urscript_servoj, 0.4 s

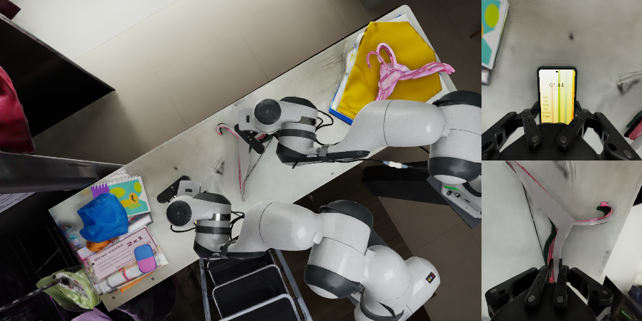R joints 26 45 9 -85 -10 126 -53, 586 147 39, -2 -4 -100, 100 5 -3, 17. L joints -1 39 28 -110 -27 141 47, 555 516 4, 0 0 -100, -7 -100 0, 81. Camera 514 331 1472, 3 -3 -100, -68 -74 0
servoj([0.4617, 0.7797, 0.1604, -1.4895, -0.1764, 2.2070, -0.9336]) # right
rq_move(205) # right
servoj([-0.0117, 0.6722, 0.4838, -1.9175, -0.4676, 2.4667, 0.8228]) # left
rq_move(25) # left

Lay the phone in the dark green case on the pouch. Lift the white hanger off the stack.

servoj([0.4700, 0.7072, 0.1723, -1.4970, -0.1615, 2.1463, -0.9074]) # right
rq_move(255) # right
servoj([-0.0345, 0.5941, 0.5553, -1.8985, -0.4189, 2.3624, 0.7747]) # left
rq_move(140) # left
